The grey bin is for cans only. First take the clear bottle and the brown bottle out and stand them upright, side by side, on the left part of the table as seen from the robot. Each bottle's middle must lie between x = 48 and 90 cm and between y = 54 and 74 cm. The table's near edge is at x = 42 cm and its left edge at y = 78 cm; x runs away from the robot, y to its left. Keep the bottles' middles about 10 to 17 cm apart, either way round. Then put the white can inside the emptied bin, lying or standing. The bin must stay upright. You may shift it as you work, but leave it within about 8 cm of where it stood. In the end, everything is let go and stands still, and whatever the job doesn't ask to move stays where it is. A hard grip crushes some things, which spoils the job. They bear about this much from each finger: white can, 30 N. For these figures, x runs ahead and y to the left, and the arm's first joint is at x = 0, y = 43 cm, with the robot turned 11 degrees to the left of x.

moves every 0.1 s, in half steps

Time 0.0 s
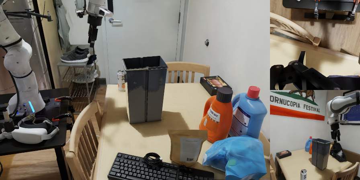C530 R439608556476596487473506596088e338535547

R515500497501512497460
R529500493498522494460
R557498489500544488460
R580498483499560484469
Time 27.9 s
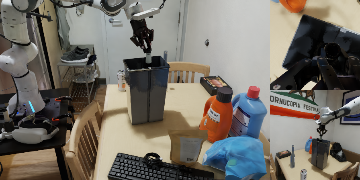C530 R516603533533590472419512442027e374541546

R451310499501516490490
R449312502503514491490
R451316513505514489490
R452318522505512489490
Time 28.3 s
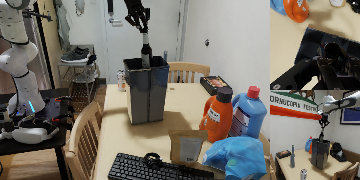C530 R512577532538588470417517447026e368539548

R459342565506514494490
R464368602505514497490
R476412642506516498490
R490448662504518502490
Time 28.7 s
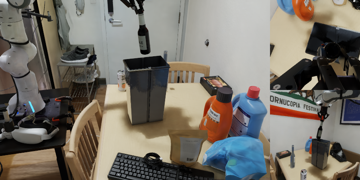C530 R507560544539587471416521449026e367539550

R502476666502518503490
R510490664502520503490
R515504658502520503490
R516514652502522503490
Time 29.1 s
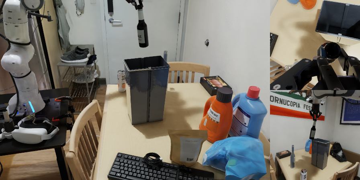C530 R507561574535589470414519453026e377543556

R518534644503522505490
R518554637502522506490
R519580617502520506490
R520598599502520506490
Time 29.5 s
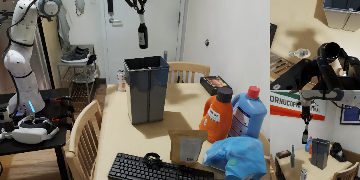C530 R509571594531590469411516457026e387550564

R518616574500518507490
R516622554500518507490
R516628535500516507490
R516632525499514506490
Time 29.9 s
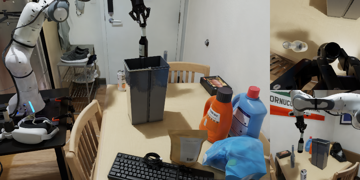C530 R513596605522592468408509462026e396558570

R515638519499512506490
R511642517498512504490
R510642512498512504490
R511642509498512504490
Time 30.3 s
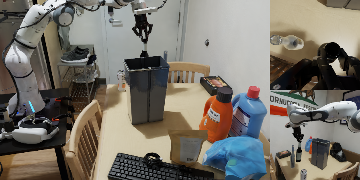C530 R516621609516593468407504464026e401564571

R509638506499510503490
R507634503498510501490
R503610498499508498490
R499590496498508497490
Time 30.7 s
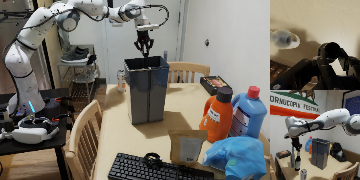C530 R518643611513594468406501465026e405569572

R498556494497508495490
R497532492496508493490
R497506492496506493490
R499488491497506492490
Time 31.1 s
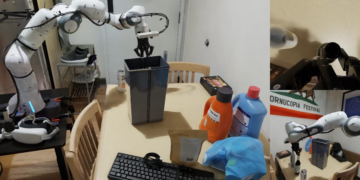C530 R517654611512594468406500466026e407572572

R499478491497506492490
R498476489496506493490
R497476488496506493490
R495476489496506493490
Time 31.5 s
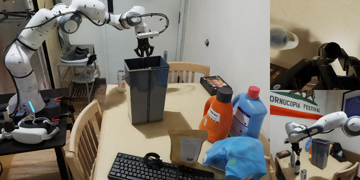C530 R518654611513594468406502467026e407572572

R495476492497504495490
R493480493
R492486496
R493494497
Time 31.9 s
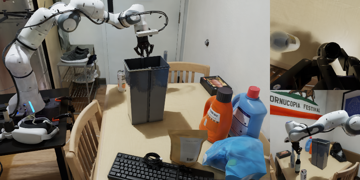C530 R518651610514593467405503468026e406570571

R496500498
R499504498
R500504500
hold
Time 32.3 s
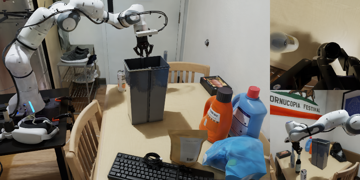C530 R517651610514593466405503468026e405569571

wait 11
R502512503496502498490
R502524503492502496490
R501536504492502496490
R500544507494502494490
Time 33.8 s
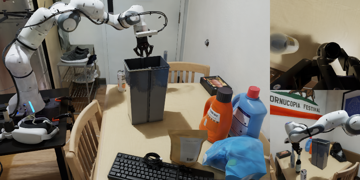C530 R517653610515592464405503469026e406570571

R497540507
R498530504
R498518501
R498514501
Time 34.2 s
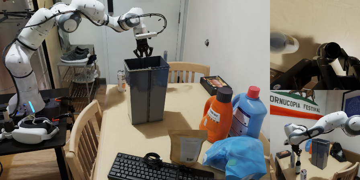C530 R517656610516592464405504469026e406571572

R498514501
R498514501
R498512501497500499532
R498510501497500499532
R499508498497500499532
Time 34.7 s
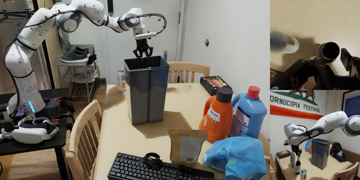C530 R517657611516592463405504469040e406571572

R499504498498500501523
R500492500500500500514
R498484501500500500505
R496462505
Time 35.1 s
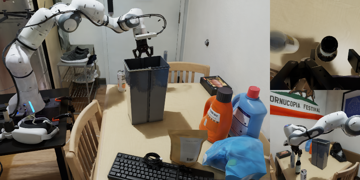C530 R517657611517591463405505469058e406571573

R494442509
R459426515502502503524
R421422518505504508524
R373450519510506512520
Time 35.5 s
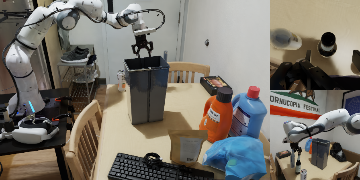C530 R515649614518592465405507469075e403567572

R337482514514508517511
R321518505514508517500
R322544500515506516500
R344556492515506512500
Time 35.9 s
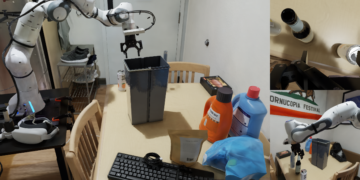C530 R494652619511595471404502473082e394556569

R366556490514504510500
R397544489510504508500
R421530492509504506500
R449510495508502504500
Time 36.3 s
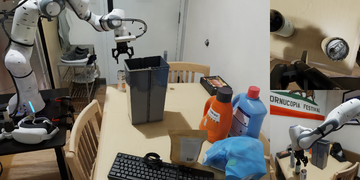C530 R481661618507596474403500474082e388551566

R467496498507502503500
R481486500507500503500
R487482502
R488482503
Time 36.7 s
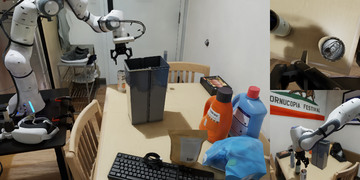C530 R478662617507597475403500475082e386550566

R488484503
R491486501
R496490501
R497496499
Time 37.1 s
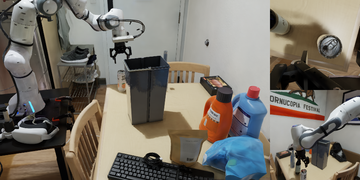C530 R477660618506597477403500475082e385549565

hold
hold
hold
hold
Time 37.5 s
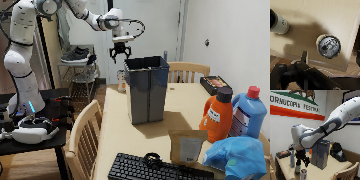C530 R477660617506597477403500474082e385549565

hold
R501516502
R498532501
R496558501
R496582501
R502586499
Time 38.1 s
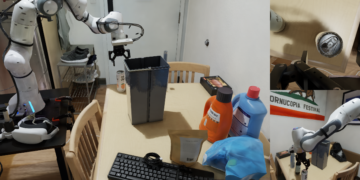C530 R475665618505597478404499473082e386549565

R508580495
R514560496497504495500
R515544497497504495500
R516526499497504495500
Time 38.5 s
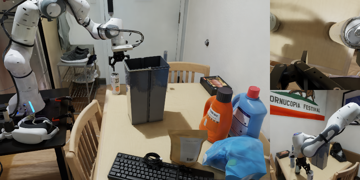C530 R474675617504598478404498473082e390552565

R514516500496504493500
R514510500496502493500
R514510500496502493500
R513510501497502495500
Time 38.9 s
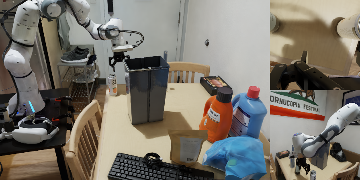C530 R474675617504598478404498474082e390552565

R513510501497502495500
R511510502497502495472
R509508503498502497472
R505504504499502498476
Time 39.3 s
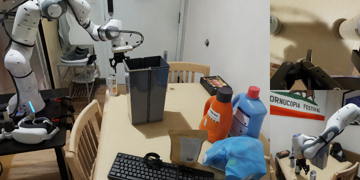C530 R475677617506597477403500475064e390553566

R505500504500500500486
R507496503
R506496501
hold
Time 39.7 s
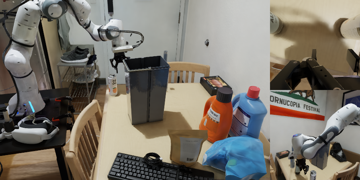C530 R476677617506597477403500475054e391553566

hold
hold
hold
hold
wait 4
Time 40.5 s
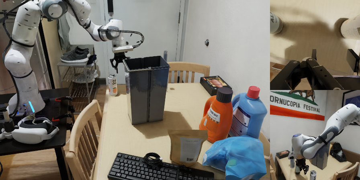C530 R476677617506597477403500475054e391553566

hold
R495482496498500501527
R493466493498502501527
R475444476498502501524
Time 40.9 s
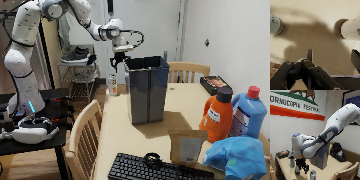C530 R476675617506597476403500474072e390552566

R456426459500502500515
R432434437501500502506
R412450417
R407488413
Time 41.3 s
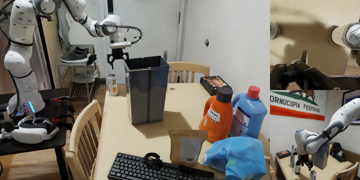C530 R471668610505597475403499474082e383547563

R414522420
R436542446
R457548468505502497500
R476540482504502495500
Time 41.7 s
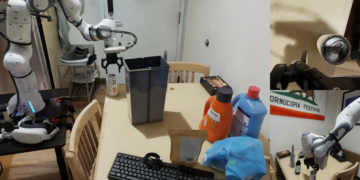C530 R463673602503597475404497474082e378544561

R488530489504502495500
R496518493503502493500
R499512496503502493500
R501508497503504493500
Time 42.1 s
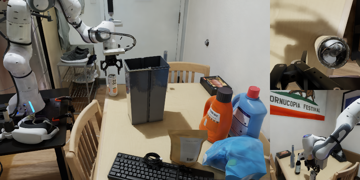C530 R462676601504597475404497473082e379544561

R501506497504504495500
R501506497504504495500
R501506497504504495500
R499504498504504495472
